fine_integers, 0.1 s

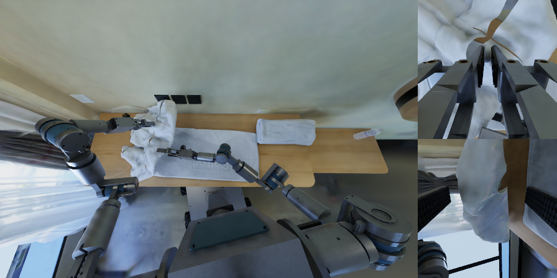R 433 257 170, 35 89 -30, -13 -28 -95, 93. L 579 271 262, 34 -38 -86, 1 -92 40, 9. Camera 246 20 874, 28 -6 -96, -21 -98 0
43345,25656,17034,-18522,3639,-2452,9283,57892,27079,26150,26922,1074,4694,889

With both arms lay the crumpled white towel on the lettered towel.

43616,25557,16755,-18518,3610,-2543,9283,57894,27075,26163,26924,1097,4718,0
